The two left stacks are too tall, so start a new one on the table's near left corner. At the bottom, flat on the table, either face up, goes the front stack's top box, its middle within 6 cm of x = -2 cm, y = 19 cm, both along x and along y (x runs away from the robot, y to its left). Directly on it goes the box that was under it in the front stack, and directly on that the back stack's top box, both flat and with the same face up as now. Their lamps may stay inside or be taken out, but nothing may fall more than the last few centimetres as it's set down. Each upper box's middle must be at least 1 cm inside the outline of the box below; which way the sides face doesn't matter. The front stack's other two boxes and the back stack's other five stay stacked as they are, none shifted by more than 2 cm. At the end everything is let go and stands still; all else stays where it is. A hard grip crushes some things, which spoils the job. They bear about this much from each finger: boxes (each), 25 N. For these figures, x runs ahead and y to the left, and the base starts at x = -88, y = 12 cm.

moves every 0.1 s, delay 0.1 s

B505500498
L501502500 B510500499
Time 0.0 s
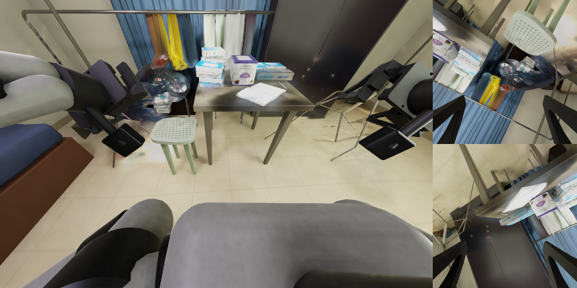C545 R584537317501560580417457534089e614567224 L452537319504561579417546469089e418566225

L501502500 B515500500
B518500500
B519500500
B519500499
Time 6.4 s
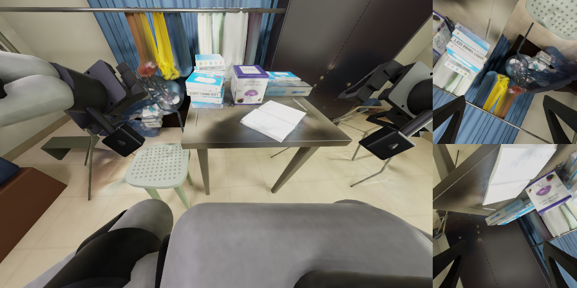C545 R582537320501560580416457534089e613567225 L450537321504561579417546469089e417567226

B520499500
B520499499
B520498499
B519498499
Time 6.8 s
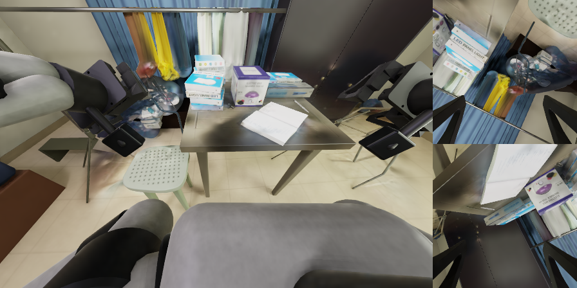C545 R585538318501560580416457534089e615569223 L453538319504561579417546469089e420568225

B519498500
B519499500
B519499499
B519499499
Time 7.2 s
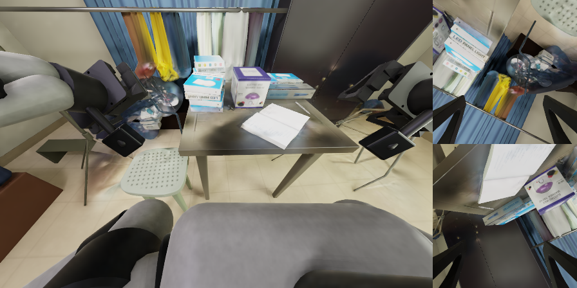C546 R583536318502560580417457534089e613567223 L452536320505561579417546469089e417566226

B519499499
B519499500
B519499500
B520499499
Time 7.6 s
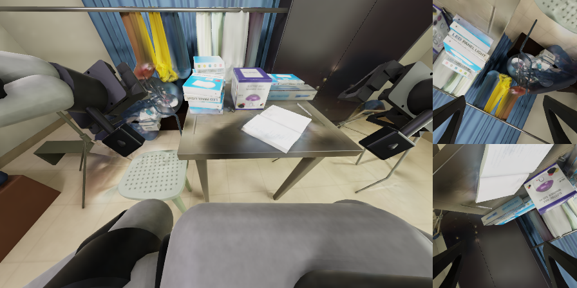C545 R579540318502560580417457534089e608571224 L447540320505561579417546469089e413570226

B520498499
B520498499
B519498499
B519499499
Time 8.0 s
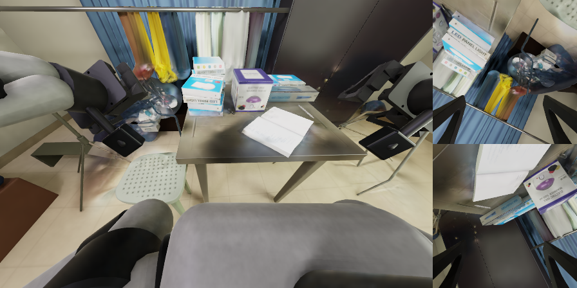C546 R584538320501560580417457534089e614569226 L452538322504561579417546469089e418568228

B519499500
B519499500
B519499499
B519499499
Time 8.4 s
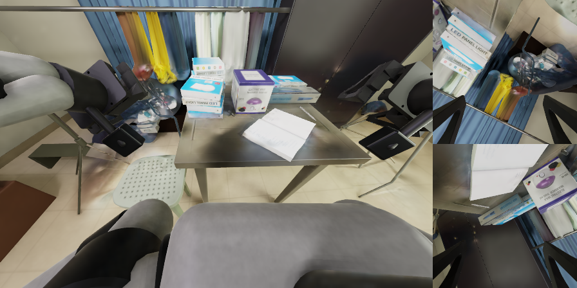C546 R582536317501560580417457534089e612567222 L451537318504561579417546469089e417566224

B519499499
B515499500
B510499500
B505499500
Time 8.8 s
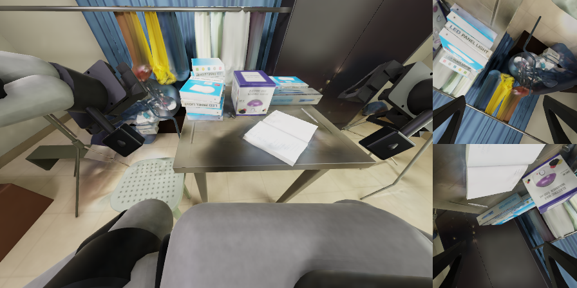C545 R581536317501560580417457534089e612567222 L450537318504561579417546469089e416566224

hold
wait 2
R494501505500501502500 L500502505500501497500
R488502510500501504500 L499504510500502495500
R477503517500502507486 L499507518501504491495
